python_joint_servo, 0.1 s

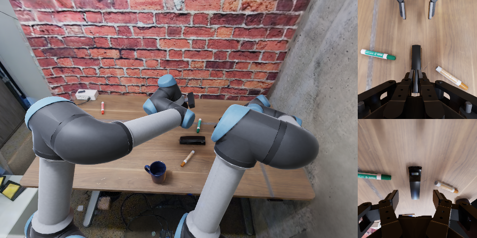R joints -209 -63 93 -97 -56 53, 607 -279 120, -2 64 -76, -100 -1 2, 56. L joints -215 -62 87 -130 -110 52, 609 -115 176, -1 -42 -91, -100 -1 1, 7. Camera -77 -48 904, 70 -1 -72, 2 -100 3
right.servo_j([-3.654, -1.095, 1.625, -1.696, -0.983, 0.932])
right.gripper.move(0.056)
left.servo_j([-3.754, -1.081, 1.527, -2.269, -1.925, 0.910])
left.gripper.move(0.007)

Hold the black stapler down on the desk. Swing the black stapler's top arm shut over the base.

right.servo_j([-3.660, -1.102, 1.616, -1.690, -0.983, 0.931])
left.servo_j([-3.749, -1.092, 1.525, -2.262, -1.928, 0.914])
